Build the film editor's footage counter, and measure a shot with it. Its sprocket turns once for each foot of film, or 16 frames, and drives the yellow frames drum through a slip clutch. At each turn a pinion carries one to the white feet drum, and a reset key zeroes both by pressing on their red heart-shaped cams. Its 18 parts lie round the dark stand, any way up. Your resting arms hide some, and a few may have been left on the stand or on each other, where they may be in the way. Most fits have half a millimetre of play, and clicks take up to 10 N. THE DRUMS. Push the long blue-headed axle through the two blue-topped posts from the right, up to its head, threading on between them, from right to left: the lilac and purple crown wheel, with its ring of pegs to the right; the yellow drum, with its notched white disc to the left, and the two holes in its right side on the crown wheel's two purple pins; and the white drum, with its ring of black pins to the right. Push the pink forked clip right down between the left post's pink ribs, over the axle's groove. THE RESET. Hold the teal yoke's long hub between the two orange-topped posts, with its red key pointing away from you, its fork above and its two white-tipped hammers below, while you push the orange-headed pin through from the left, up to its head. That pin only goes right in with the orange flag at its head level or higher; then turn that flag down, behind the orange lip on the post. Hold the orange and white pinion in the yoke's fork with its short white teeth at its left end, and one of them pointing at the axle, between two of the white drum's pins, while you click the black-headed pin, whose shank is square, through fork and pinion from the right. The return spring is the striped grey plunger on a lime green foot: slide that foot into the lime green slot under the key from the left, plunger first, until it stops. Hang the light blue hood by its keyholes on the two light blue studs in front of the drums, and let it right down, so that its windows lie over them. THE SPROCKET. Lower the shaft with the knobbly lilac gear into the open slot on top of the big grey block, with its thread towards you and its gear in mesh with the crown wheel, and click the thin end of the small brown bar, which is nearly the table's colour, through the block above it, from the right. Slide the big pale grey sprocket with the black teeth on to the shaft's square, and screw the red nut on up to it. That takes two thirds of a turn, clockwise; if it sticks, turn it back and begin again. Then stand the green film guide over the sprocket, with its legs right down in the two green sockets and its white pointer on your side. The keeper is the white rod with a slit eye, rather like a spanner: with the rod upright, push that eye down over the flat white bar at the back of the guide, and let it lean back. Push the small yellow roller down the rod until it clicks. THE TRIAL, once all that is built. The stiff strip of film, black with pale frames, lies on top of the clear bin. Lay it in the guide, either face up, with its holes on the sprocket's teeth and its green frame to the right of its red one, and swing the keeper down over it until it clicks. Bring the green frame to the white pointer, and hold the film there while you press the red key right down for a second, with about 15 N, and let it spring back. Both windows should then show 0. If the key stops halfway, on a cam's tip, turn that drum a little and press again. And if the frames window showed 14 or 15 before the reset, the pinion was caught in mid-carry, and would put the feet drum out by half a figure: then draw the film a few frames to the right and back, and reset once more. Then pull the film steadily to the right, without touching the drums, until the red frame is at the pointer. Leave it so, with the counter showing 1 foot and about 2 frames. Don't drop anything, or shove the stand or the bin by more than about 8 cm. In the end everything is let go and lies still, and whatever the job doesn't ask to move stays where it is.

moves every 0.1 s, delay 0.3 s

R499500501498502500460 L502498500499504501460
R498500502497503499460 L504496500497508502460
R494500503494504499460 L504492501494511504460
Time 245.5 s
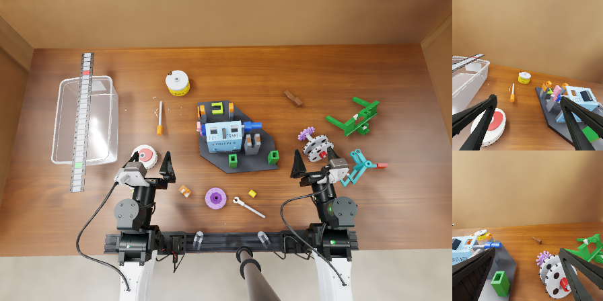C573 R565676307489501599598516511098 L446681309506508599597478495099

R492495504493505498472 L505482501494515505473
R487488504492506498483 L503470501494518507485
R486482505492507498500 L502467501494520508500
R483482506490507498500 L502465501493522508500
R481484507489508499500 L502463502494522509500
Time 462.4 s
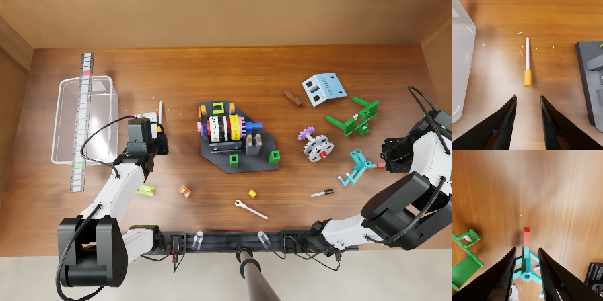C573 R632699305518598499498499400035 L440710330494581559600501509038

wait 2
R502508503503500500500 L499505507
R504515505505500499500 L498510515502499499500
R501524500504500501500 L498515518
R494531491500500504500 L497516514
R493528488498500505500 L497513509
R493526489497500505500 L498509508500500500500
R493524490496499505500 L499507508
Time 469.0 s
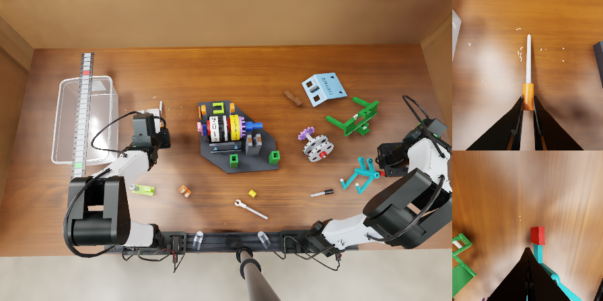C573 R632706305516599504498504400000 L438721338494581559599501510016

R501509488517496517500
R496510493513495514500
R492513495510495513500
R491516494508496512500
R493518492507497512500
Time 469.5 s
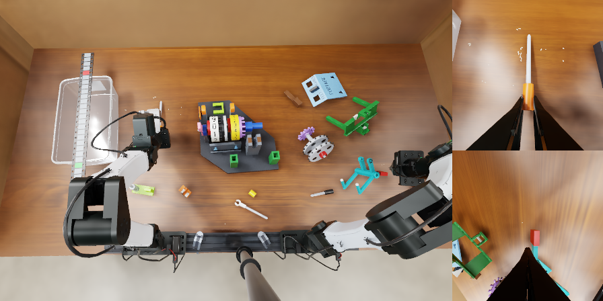C573 R638702300504597523493524403000 L438721338494581559599501510016

R492519492505498512500
R491520493503498512500
R493519493503499511500
R495518493502499509500
R496516494502500508500
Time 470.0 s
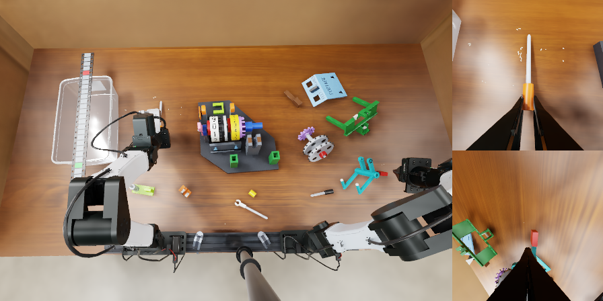C573 R640702298497594535493534406000 L438721338494581559599501510016

R494515497501499507500
R494514498500499506500
R493514499500499506500
R494514498499499506500
R494514498499499506500
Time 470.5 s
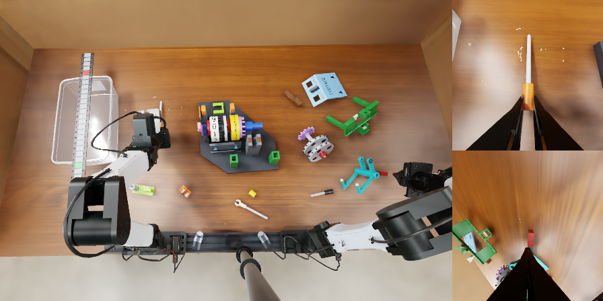C573 R640704296493592538491537408000 L438721338494581559599501510016

R494514498499499505500
R496510499500500504500
R496506499
R496505499
R496504499
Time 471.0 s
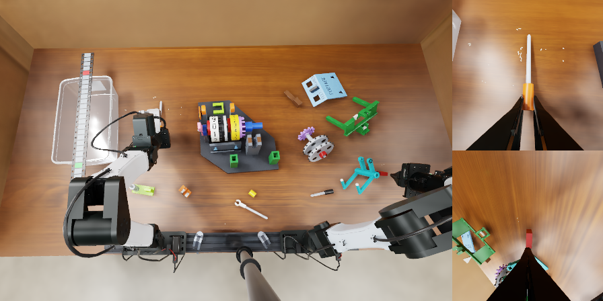C573 R639706296489592537490536407000 L438721338494581559599501510016

R496504499
R497503499
R498502499
hold
hold
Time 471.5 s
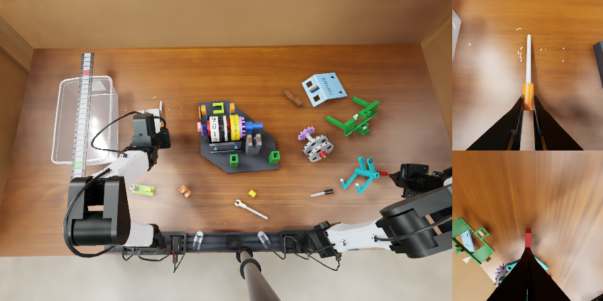C573 R639707295488592538489536407000 L438721338494581559599501510016

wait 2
R500500500500500499530
R500500500500500499530
R501499500500500499518
R502498501
R502498501
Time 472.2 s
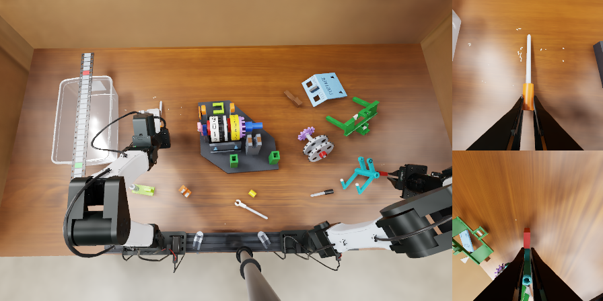C573 R638708295487592537489536407020 L438721338494581559599501510016

R502498501
R502506506
R502513509500500497500
R499516508
R493519506498500502500
R493518505497500503500
R493517504497500503500
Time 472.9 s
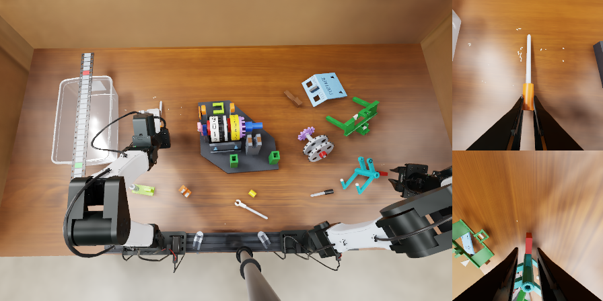C573 R640710297491592539491538408029 L438721338494581559599501510016

R494515504498500502500
R495512503
R494511502498501502500
R493512502497500503500
R492513502497500503500
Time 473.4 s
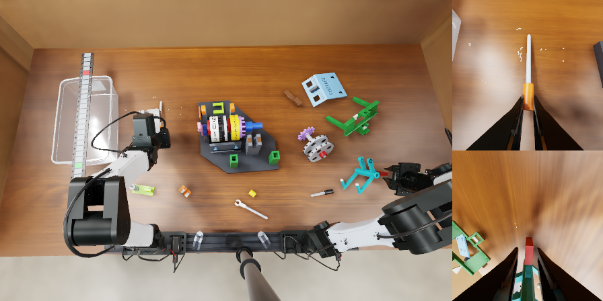C573 R639714299490592539491538408029 L438721338494581559599501510016

R493512502497500503500
R494509501498500502500
R496507501
R496506500
R497506501
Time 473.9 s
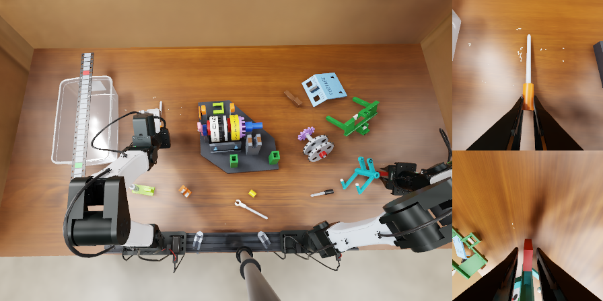C573 R638717299488592538491537408029 L438721338494581559599501510016

R496505501
R497505501
R497504500
R498503499
R499502499
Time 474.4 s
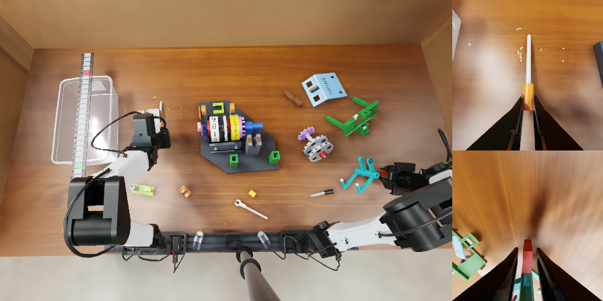C573 R637718300488592538490537408029 L438721338494581559599501510016

hold
hold
R500500500500500500471
R500500500500500500471
R500500500499500500489
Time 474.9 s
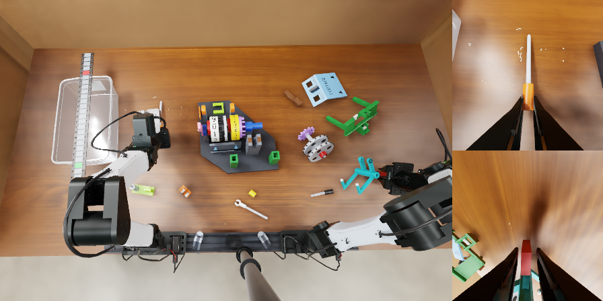C573 R637718299487592537490536407029 L438721338494581559599501510016

R500500500499500500489
R501500500500500500489
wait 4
R498489499499500501490 L500491498499501500490
R496477499499499502490 L501482496498501500490
R492465505503497501490 L506469501502505499490
R493453515510495497490 L512460509508508498490
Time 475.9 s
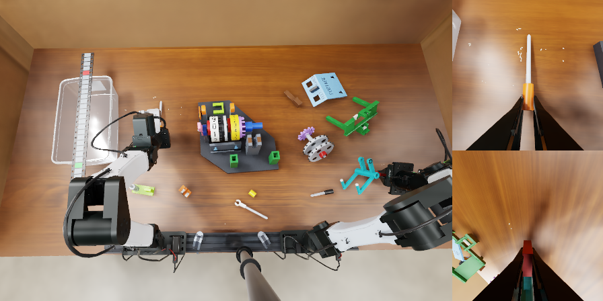C573 R636719299487592536489535407012 L438721338494581558599501510016

R487447522515493496490 L516458518513512496490
R481444527519491496490 L519460520515514495490
R477446529520490498490 L521465518514515495490
R473449527520490499490 L521468516514515495490
R470451526520490500490 L521467516514515495490
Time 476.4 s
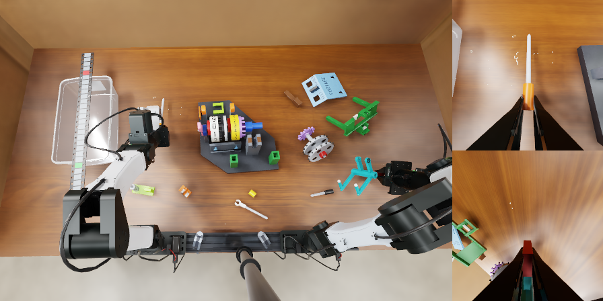C573 R629710300480591536492535407012 L442713339501579561600497502016

R468451525520490500490 L521467514514515495490
R464453524519489502490 L521467513513515495490
R463454522519489503490 L521466513514515495490
R462455521519490503490 L521465513514515496490
R462455522520490503490 L521464513514516496490
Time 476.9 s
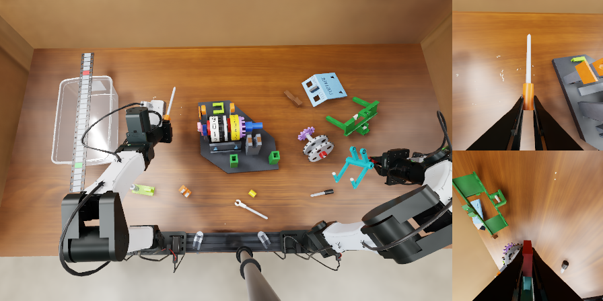C573 R620698308475585547503549413012 L448707344515572568599492486016

R460455521519490504490 L521464513514516495490
R459457519518490505490 L521464513515516495490
R459458518518490506490 L522467512514515495490
R458458518518490506490 L522471511512515495490
R458458518518490507490 L521473511511515495490
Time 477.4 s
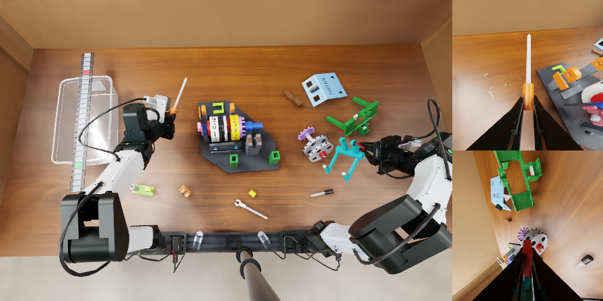C573 R606686317465575557516564425012 L455699349533559573594489467016

R458458518519490507490 L520477510510514496490
R457459517518490507490 L518479508509513496490
R457460515517490508490 L516480508509512496490
R456460514517489508490 L514482507507511497490
R456461513516489509490 L512484506506509498490
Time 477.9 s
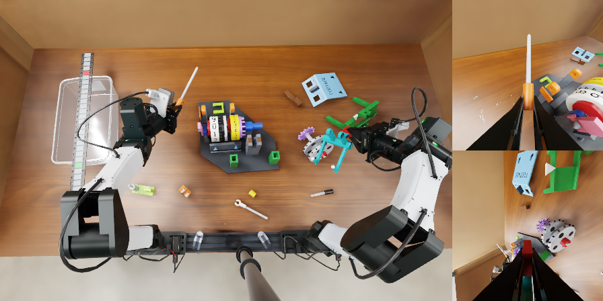C573 R594677324456565562524575439012 L461693353546549574588489453016

R456463511515489509490 L510485506506507498490
R455465509515489509490 L507488505505505499490
R455465508515488509490 L505490504503504499490
R457467505513488510490 L505490503503503499490
R456469505512487510490 L504490503503503499490
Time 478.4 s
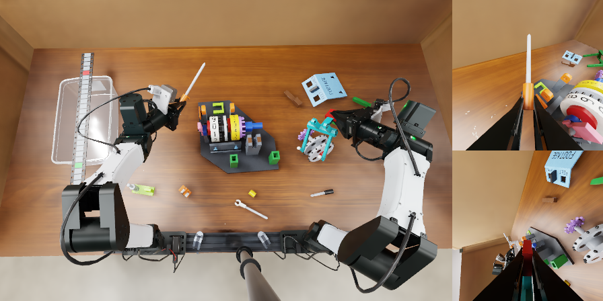C573 R578667335444549567531587461012 L465690355554543572582489444016

R455470504512487509490 L503491503503502500490
R458473502510488509490 L503491503503502500490
R459477502509487509490 L503492502
R458480504509487508490 L502495501
R464485502507488507490 L502497500
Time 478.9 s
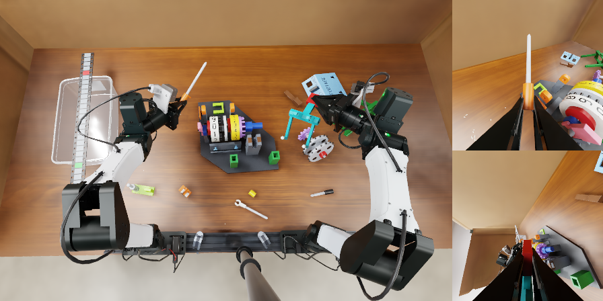C573 R564660342434535566532593482012 L466689355556542572582489443016

R464490503505487507490 L501498500
R463491505507487507490 L501498500
R467491503506488506490
R465493502506487506490
R463492505508486505490
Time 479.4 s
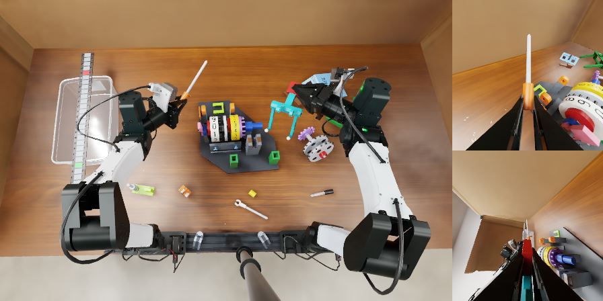C573 R549655347423521560529596504012 L466687356556541572581490442016

R466493504506487505490
R466493505507487505490
R464485508512487505490
R467483507511488504490
R466485509510487504490
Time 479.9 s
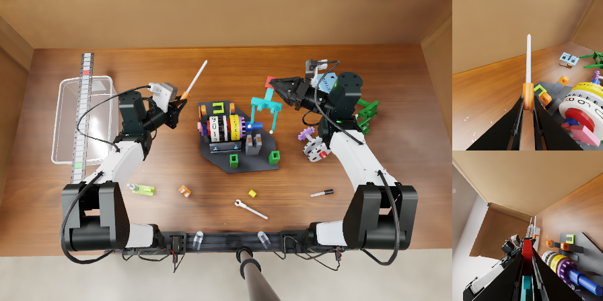C573 R534657353413510549522595521012 L466687356556541572581490442016

R465483511513487504490
R467484510512488503490
R466487509511487503490
R465486511513486503490
R468486510512488503490
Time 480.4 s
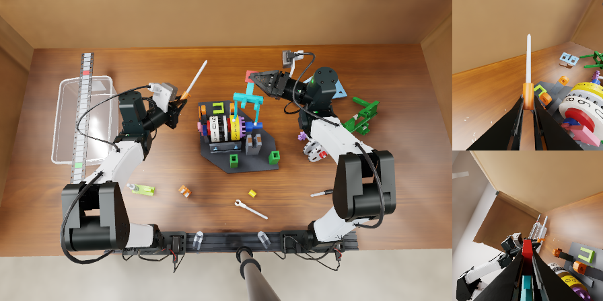C573 R520658359407501537515592536012 L466687356556541572581490442016

R467489510511488503490
R467488510512488503490
R470487511512489503490
R475490508510490503490
R481491506509492503490
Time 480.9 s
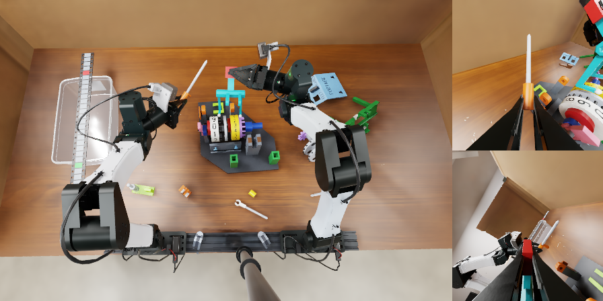C573 R505659365402494521505586550012 L466687356556541572581490442016

R485492505507494502490
R489490504506495501490
R494490502505497501490
R497490500504498502490
R499492500504499502490
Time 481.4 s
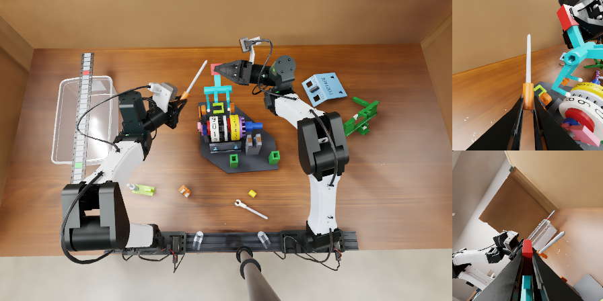C573 R496663369401490510498581558012 L466687356556541572581490442016

R499494501
R499494501
R499494500502499501490
R499491500
R499489500
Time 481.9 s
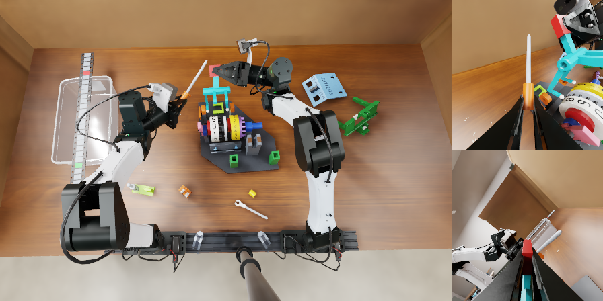C573 R495666370401490508496580560012 L466687356556541572581490442016

R500488499
R500487499
R499487499
R500487500
R500487500
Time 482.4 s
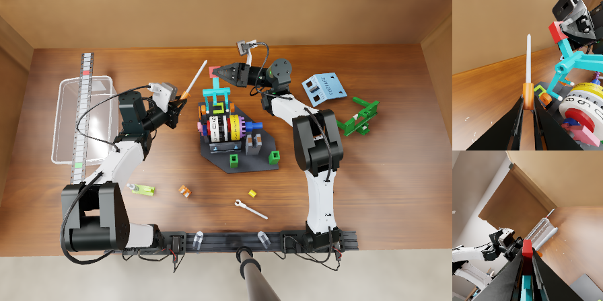C573 R495667370401490508497580559012 L466687356556541572581490442016

R499489500
R500493500
R500495499
R500496499
R500496499
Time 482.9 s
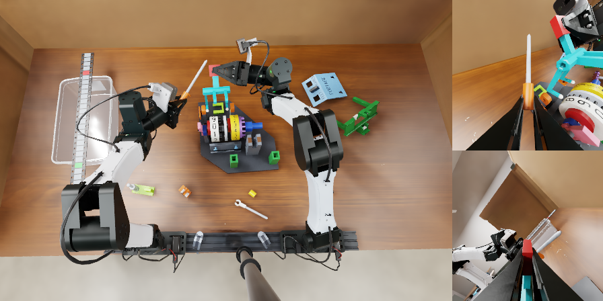C573 R494665370401489507496580560012 L466687356556541572581490442016

R500496499
R500496499
R500496500
R500497500
R500497500
R500497500
R500497500
R500497500
R500497500
R501498500
R501498499
R501498500
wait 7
R501504499
R501509499501501500490
R501515500
R501522500
R501531501
R501540502497501498490
R501549503494501498490
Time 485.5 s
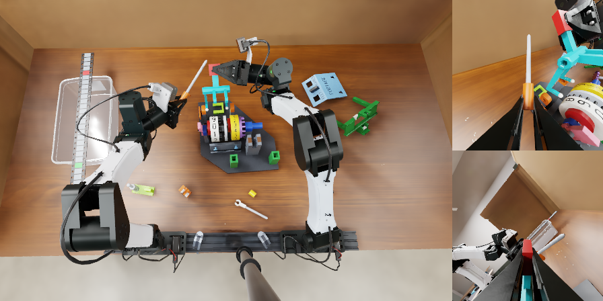C573 R494663370401488507495577563012 L466687356556541572581490442016

R501556503493501497490
R501556504491501497490
R501553504490501497490
R501548503491501497490
R502547503491501497490
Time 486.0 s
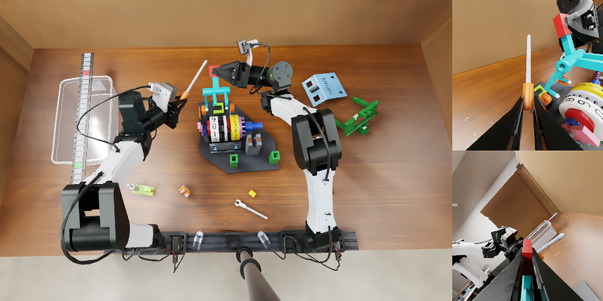C573 R495666369401487506494574567012 L466687356556541572581490442016

R502547503490501498490
R502545503491501498490
R501546503488501497490
R502545503485501497490
R502544503485501497490
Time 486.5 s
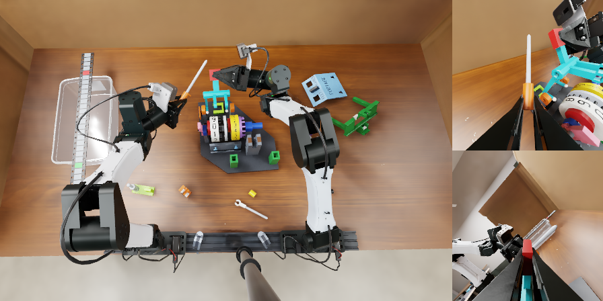C573 R494670369401487506494575566012 L466687356556541572581490442016

R502543503486501497490
R502542503487501497490
R502541503488501497490
R502541503488501497490
R501540503488501498490
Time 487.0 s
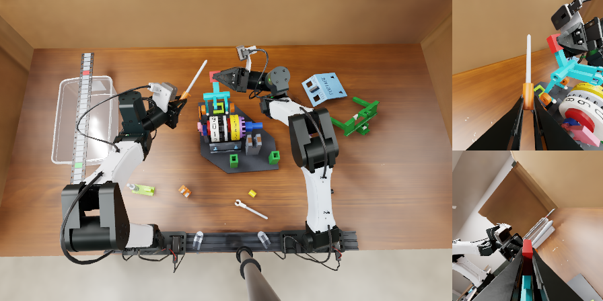C573 R494672369401488507495577564012 L466687356556541572581490442016

R501540502489501498490
R501534502490501498490
R501519502495501499490
R501503501
R500497501
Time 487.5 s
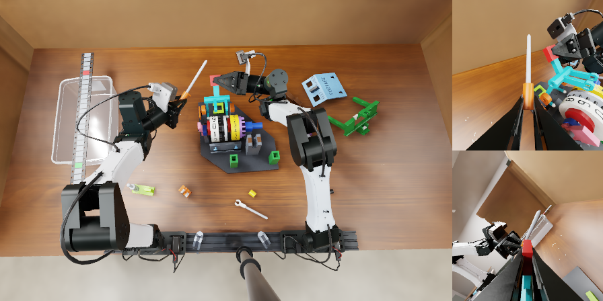C573 R494682369401491508496583556012 L466687356556541572581490442016

R500497501
R500497500
R500497500
R500498500
R500498500
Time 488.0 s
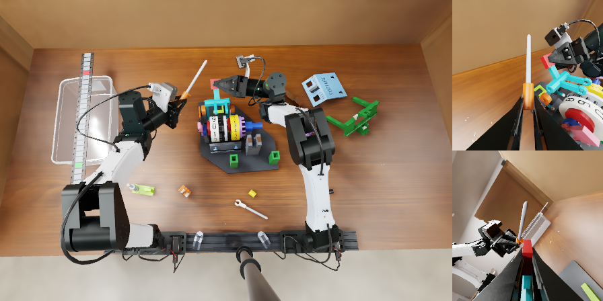C573 R494683370401491508497584555012 L466687356556541572581490442016

R500498500
R500498500
R500498500
R500500500498500500490
R500502500496500500490
R501504500495500500490
R501506500494500499490
R500508500494500499490
R500509500494500499490
R500509500493500499490
R500511500493500499490
R500512500492500499490
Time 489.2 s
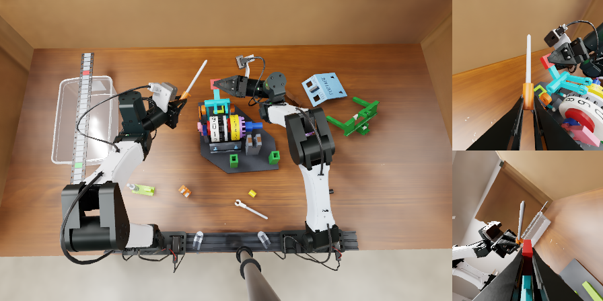C573 R494683370401491509497586551012 L466687356556541572581490442016

R500513500492500499490
R500515500492500499490
R500516500491500499490
R500518500491500499490
R500520500490500498490
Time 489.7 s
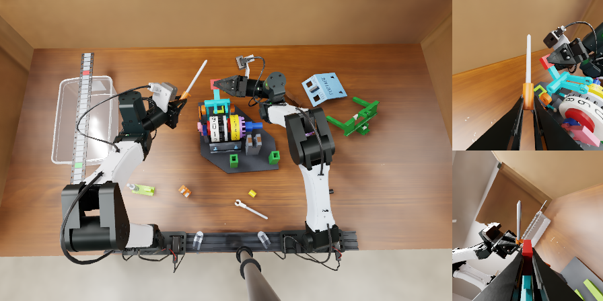C573 R494684370401492509497588547012 L466687356556541572581490442016

R500519500492500498490
R500515499494500499490
R501513499496500499490
R501513499496500499490
R500512499496500499490
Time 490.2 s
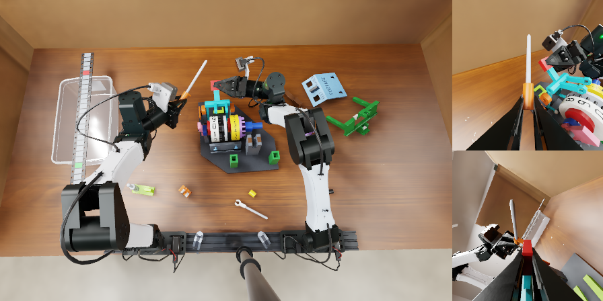C573 R494686370401493510498591542012 L466687356556541572581490442016

R500512499496500499490
R500510499497500499490
R500507500
R500504500
hold
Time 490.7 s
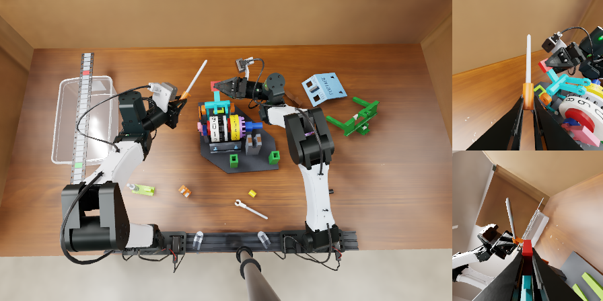C573 R495688370401494510498592539012 L466687356556541572581490442016

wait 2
R500502500498500500490
R500505500495500500490
R500508500492500500490
R500511501491500499490
R500511501490500499490
